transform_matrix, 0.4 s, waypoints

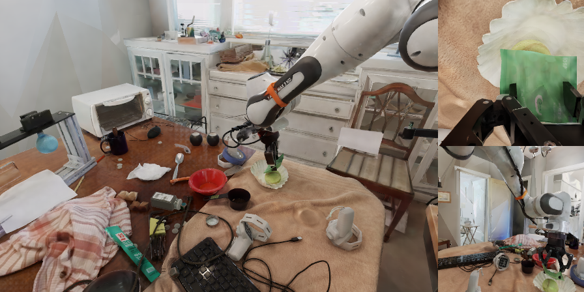R 595 -209 101, -26 -7 -96, 22 -98 1, 55. Camera 386 533 625, 45 -73 -51, -85 -52 -1
matrix: 0.939 0.220 -0.265 0.595 0.207 -0.975 -0.075 -0.209 -0.275 0.015 -0.961 0.101; gripper: 0.055

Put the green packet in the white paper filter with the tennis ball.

matrix: 0.951 0.169 -0.261 0.607 0.161 -0.986 -0.052 -0.201 -0.266 0.008 -0.964 0.077; gripper: 0.015
